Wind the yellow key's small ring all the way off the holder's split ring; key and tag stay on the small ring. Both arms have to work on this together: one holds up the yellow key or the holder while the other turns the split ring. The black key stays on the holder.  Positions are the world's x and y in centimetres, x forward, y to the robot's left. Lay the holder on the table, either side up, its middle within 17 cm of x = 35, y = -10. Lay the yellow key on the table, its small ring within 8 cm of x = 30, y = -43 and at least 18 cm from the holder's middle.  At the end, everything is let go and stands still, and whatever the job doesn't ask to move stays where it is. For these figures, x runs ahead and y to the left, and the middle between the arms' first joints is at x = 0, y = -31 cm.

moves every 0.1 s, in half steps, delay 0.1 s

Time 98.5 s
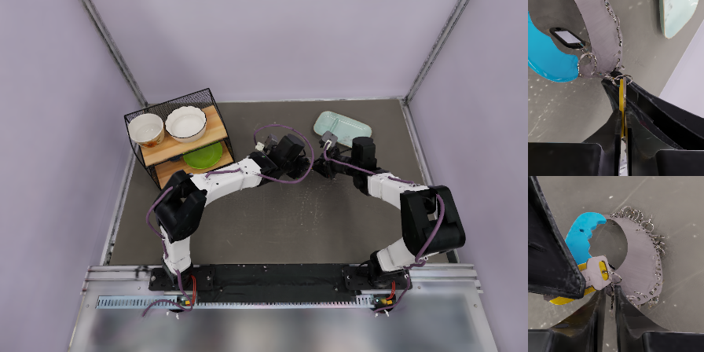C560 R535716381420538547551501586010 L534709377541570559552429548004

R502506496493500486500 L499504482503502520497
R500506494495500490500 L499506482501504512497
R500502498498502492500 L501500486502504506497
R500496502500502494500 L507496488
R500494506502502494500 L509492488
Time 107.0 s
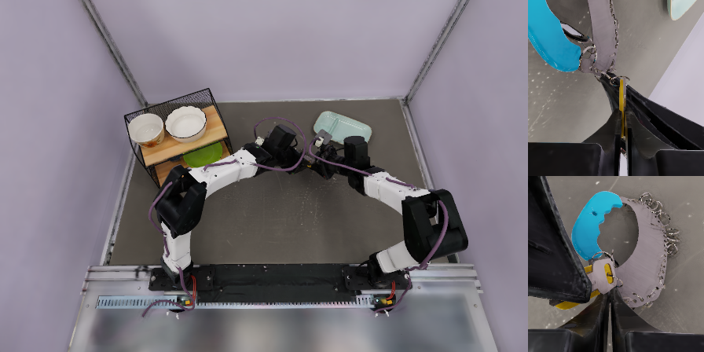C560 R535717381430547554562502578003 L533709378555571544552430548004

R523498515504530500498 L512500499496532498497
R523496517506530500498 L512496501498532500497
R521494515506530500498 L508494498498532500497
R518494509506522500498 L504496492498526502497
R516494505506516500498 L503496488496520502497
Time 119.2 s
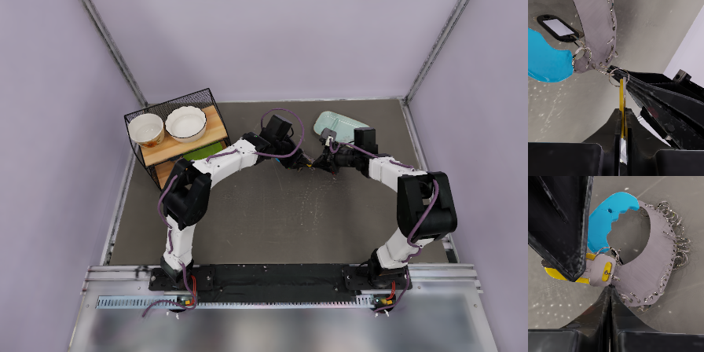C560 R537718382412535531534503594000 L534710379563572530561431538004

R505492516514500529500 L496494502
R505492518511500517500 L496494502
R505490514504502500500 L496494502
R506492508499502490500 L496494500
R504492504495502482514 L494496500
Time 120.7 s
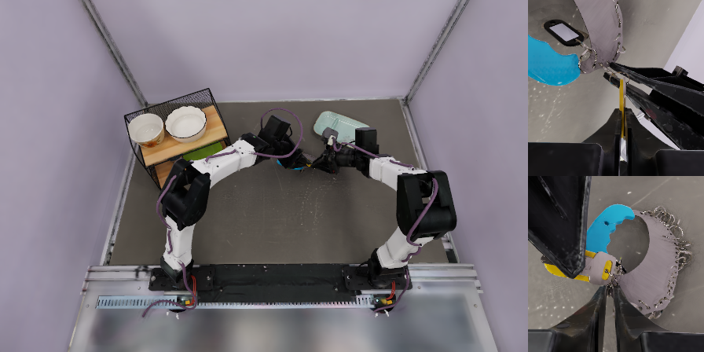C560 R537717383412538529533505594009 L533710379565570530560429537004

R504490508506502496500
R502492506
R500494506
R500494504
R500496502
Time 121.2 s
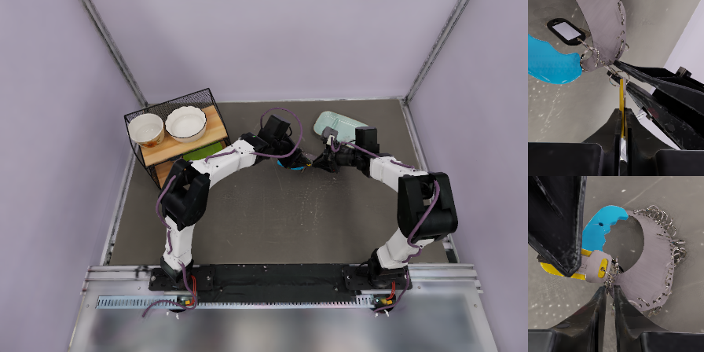C560 R538717383413539531535502594009 L533709379565570530560429537004

R500496502
hold
hold
hold
hold
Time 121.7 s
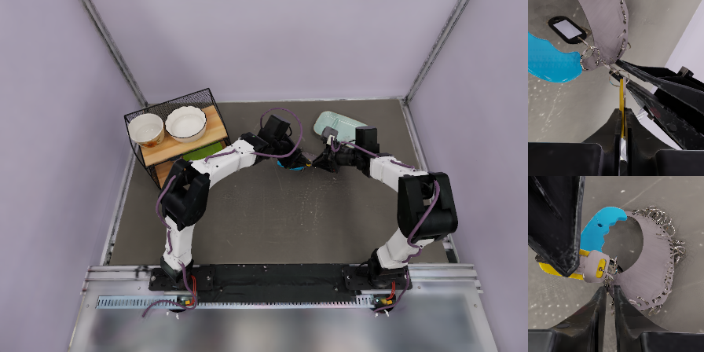C560 R538716384414539531535502594009 L533709379564570530560429537004

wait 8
R498496498
R496494498
R494496498
R492498498
R492502498
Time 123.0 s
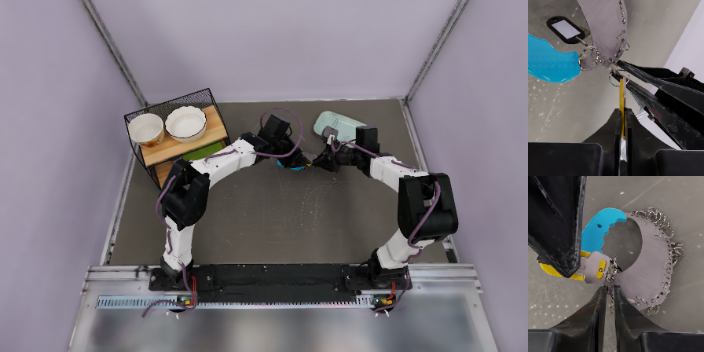C560 R538716384413539532535501594009 L533709379564570530560429537004

R490504499
R492504500
R494504498
R496506498
R496506498
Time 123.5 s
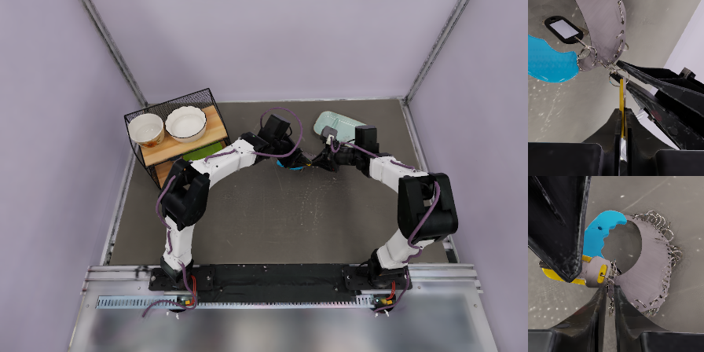C560 R537715384413538531534500594009 L533709379564570530560429537004

R496506498
R496506498
R498508498
R498508498
R500508498
R500508498
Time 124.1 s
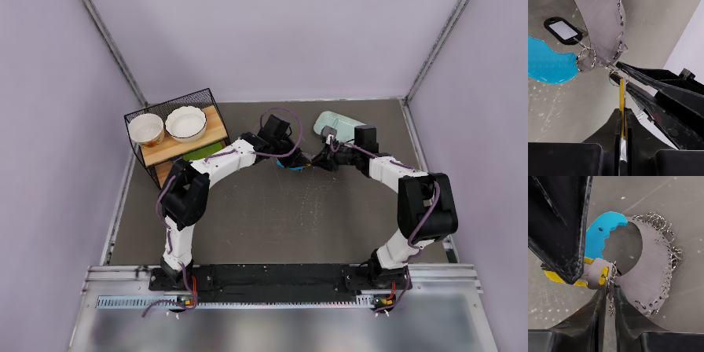C560 R536715384413538531534500594009 L533709380564570530560429537004

R500508498
R500508498
R500508498
R500508498
R500506498
R502506498
R500506498
R500506498
R500506498
R500506498
R500506498
R500506498
R500506498
R502506498
R502504498
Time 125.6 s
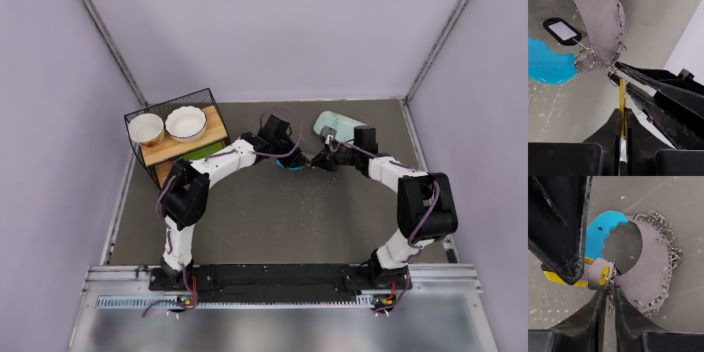C560 R536716384413538531534500594009 L533709380564570530560429537004

hold
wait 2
R502502496 L502502498498492500497
R502502494 L502502496498486500497
R500504494 L502502496500480500497
R500502494 L500502498502476502497
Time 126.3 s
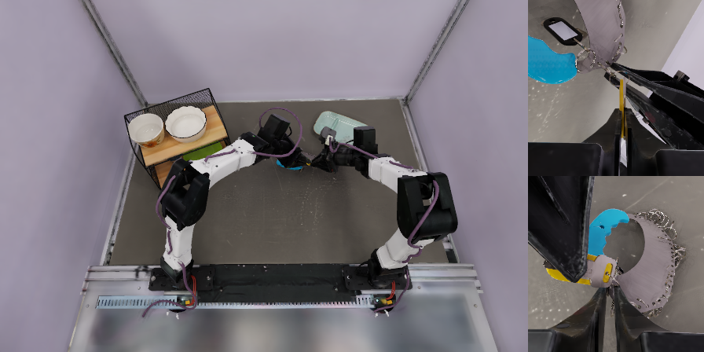C560 R536716383413539531534501594009 L533709380564571531559430540004

R498498498 L500498496502474502497
R494494502 L500492496504472500497
R494492504 L498490498504470500497
R492492504 L498490498504470500497
R492492504 L498490500504478500497
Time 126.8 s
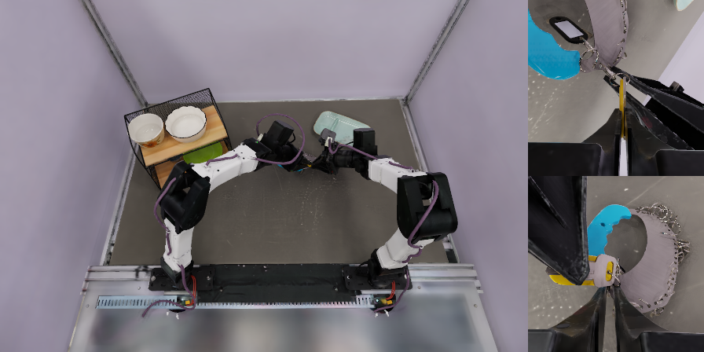C560 R536718383414540531535502594009 L534711379557572540553431549004

R492492502 L496490502504484500497
R494492502 L494490504506490500497
R494492502 L492492502506492500497
R494494500 L494492500506494500497
R494494500 L494492500506496500497
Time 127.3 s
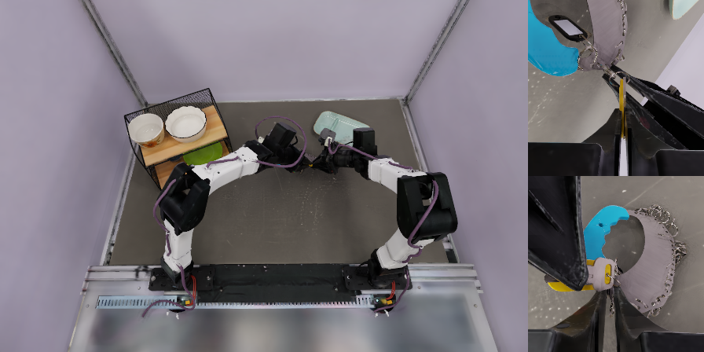C560 R536717383414540532535501594009 L534710379555572542551431552004

R496494500 L496492500
R498496500 L498494500
L500494500
L500496500
hold
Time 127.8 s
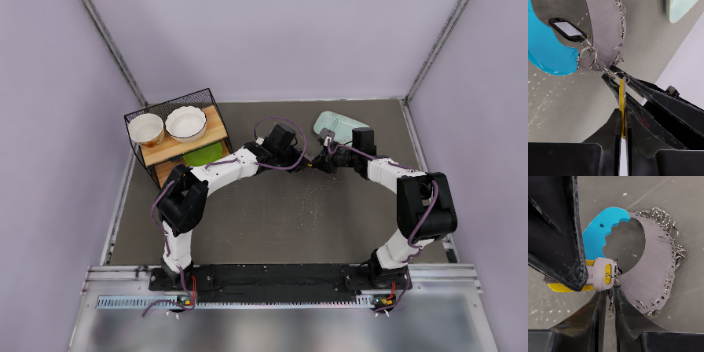C560 R536717383414539532535501594009 L533710379554571545550430551004

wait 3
R502496500
R504492498
R506490500500504500500
R508486500500508500500
R506488498500522500500
R508488496500536500500
R508488498502548498500
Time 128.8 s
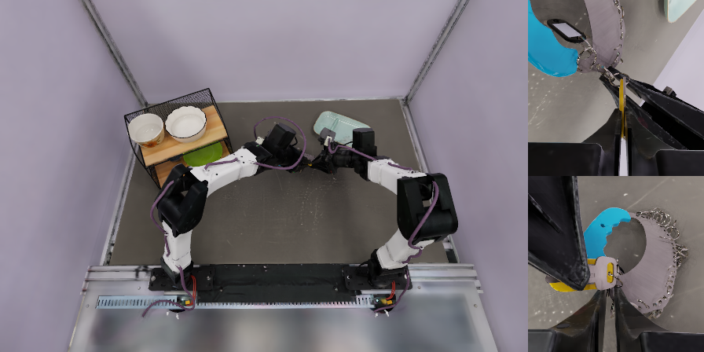C560 R536717382414539534537503593009 L533710379554571545550430551004

R506488506502558498500
R509490517504564498500
R511492519502568498500
R515490521502552498500
R517490521502538500500 L502496502
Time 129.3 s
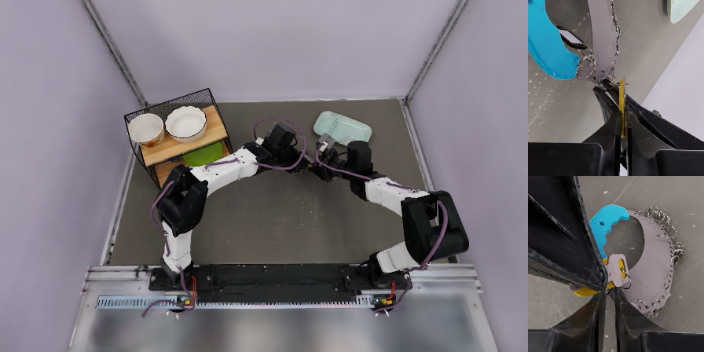C560 R534717380428540557563502578009 L533710379554572545550430551004

R519490521504524500500 L502496502
R517490519506518498500
R515490515506514498500
R513490513506512498500
R509490511506510498500
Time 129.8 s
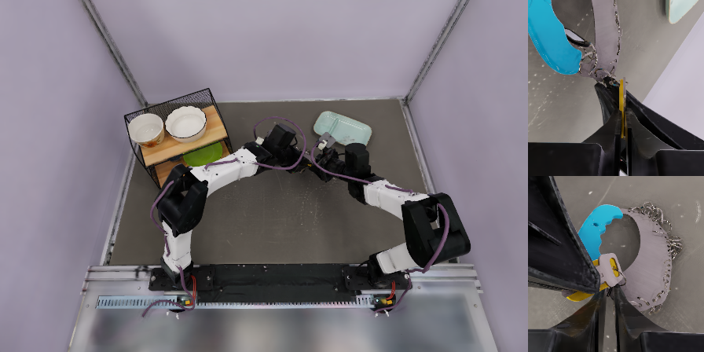C560 R535717381433541562568503573009 L533710379554571545550430551004

R508490508506506498500
R504492506506504498500
R502494504
hold
hold
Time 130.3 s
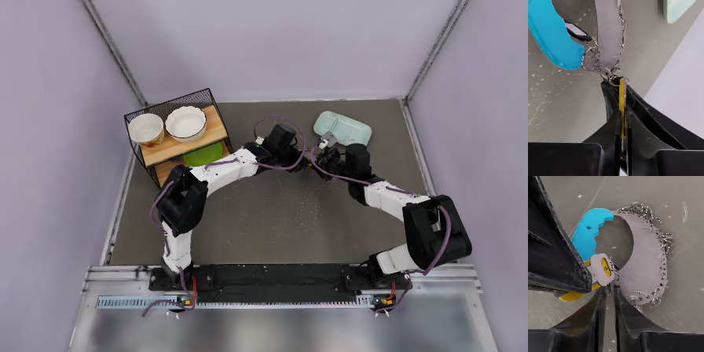C560 R537716382436540565571500570009 L533709380554571546550429551004

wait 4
R496500498
R494500498
R494502500
R496506502
R498506504
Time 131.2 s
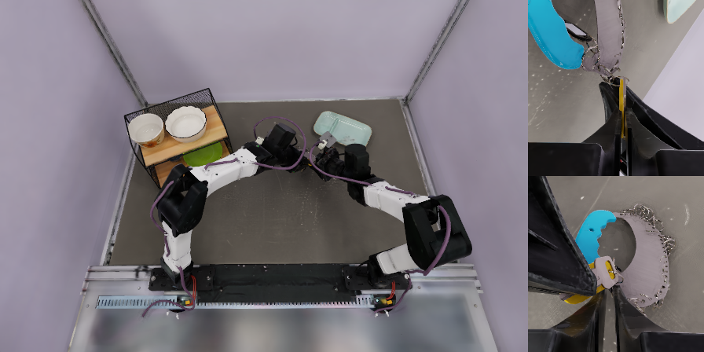C560 R536716382435539565571500571009 L533709380554571546550429551004

R498506506
R498508504
R498506504
R498506504
R498506504
R498506504
R498506504
R498506502
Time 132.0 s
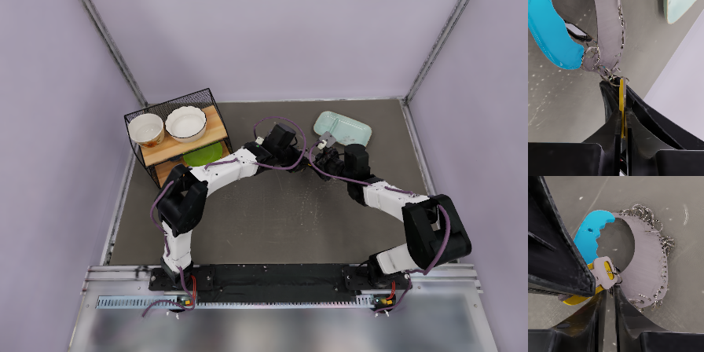C560 R536716382436539566571500570009 L533709380554571546550430551004

hold
hold
hold
hold
R500500500500500502491
R500500500500500502491
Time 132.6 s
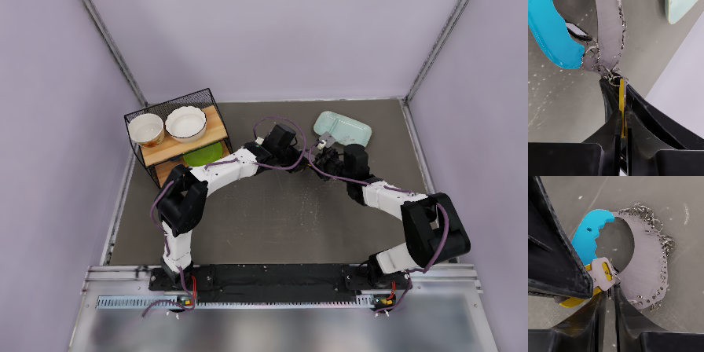C560 R536716383436539566571500570006 L533710380554571545550430551004

hold
hold
hold
hold
hold
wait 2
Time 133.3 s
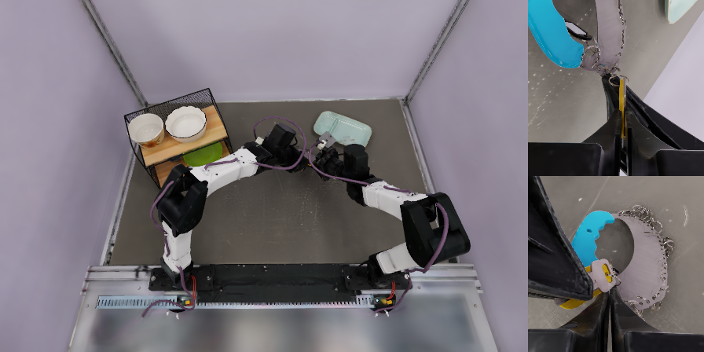C560 R536716383435539566571500570002 L533710380554571545550430551004

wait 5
R498502498504498504498 L498502500502504496497
R500500496509498511498 L494504500504510494497
R500500496515498515498 L494506498506516492497
R498498496517498519498 L494506498511520491497
R500490504521500521498 L492502504513520489497
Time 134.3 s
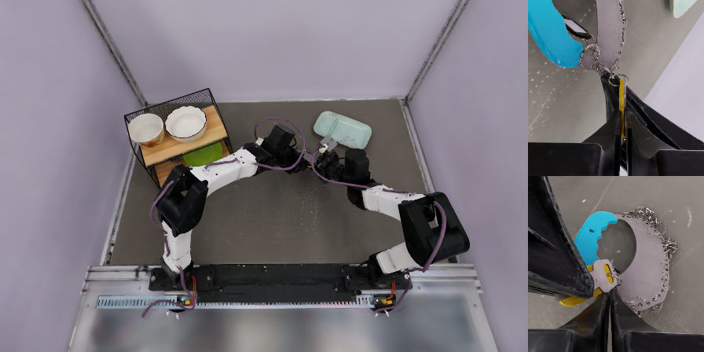C560 R535718381433534566571500571002 L533711378556571542552430549004

R502484506523500521498 L490498507517520489497
R504480508525500521498 L491496510515514489497
R506480508525502521498 L491496512511508491497
R506480508525502521498 L491498514507502490497
R506480508523502519498 L491498514504500492497
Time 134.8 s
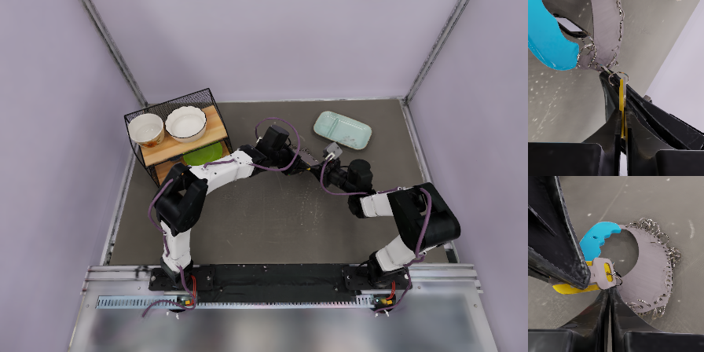C560 R535719381429519568570501572002 L533712377563567538552426543004

R506480508519502515498 L489500513503500490497
R506478506515502513498 L489502513499498488497
R506480506512504509498 L489504513495498486497
R506484506508504504498 L489508513493498486497
R506488506506504502498 L489510509493498488497
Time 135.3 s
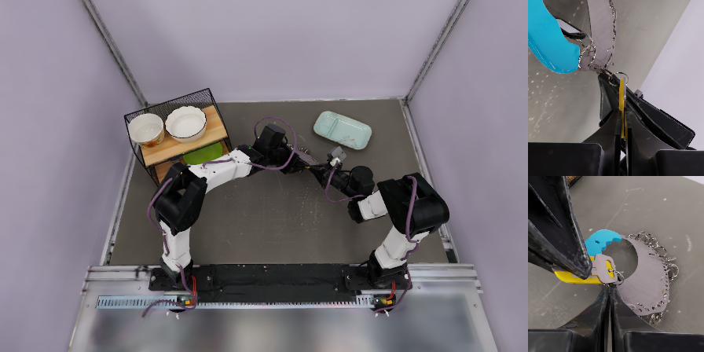C560 R535717381428507569570501572002 L532711378568564536549424543004

R506492506 L491514510496496492497
R506496506 L492516508
R506498504 L492518508
R504500504 L492520506
R504500504 L490520505
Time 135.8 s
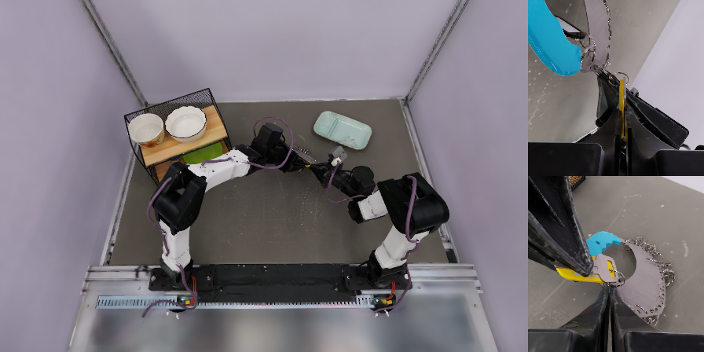C560 R535716381428505570570500572002 L532710379570562535545423545004

R504500504 L490518505
R504500502 L492516504
L494512502
L498510500
L498510498
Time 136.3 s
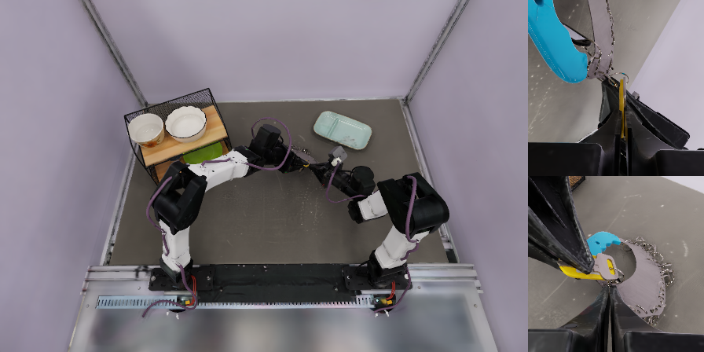C560 R535716381429505570570500572002 L531711380570561536544422545004

L498508498
L498508498
L498508498
L498506498
L500506500
L500506500
L500506500
L500506500
L500504500
L500504500
L500504500
L500504500
L500504500
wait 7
R498496502
R498496502
R498496500
R498496500 L500496500
R498496500 L500492500
R498496500 L500488502
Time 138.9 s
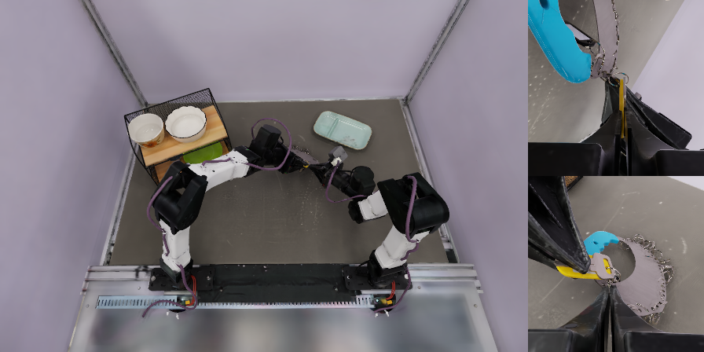C560 R536717381429506570571501571002 L531712380570562536544423546004

R498496500 L500484502
R498496500 L500486502
R498496500 L500488502
R498496500 L500490502
R498496500 L500488504
